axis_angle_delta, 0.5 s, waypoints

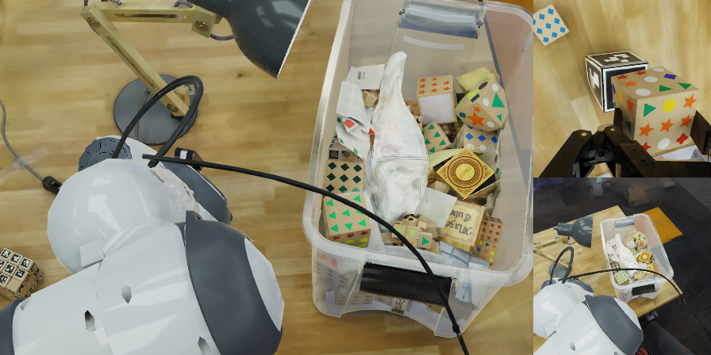R 568 -123 122, 22 -33 -92, 75 -55 37, 63. Camera 1 22 1237, 44 -21 -87, -42 -91 0

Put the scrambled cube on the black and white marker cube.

position: -0.6 0.3 0.2; rotation: 0.39 -0.71 0.58 0.4; gripper: 2.4
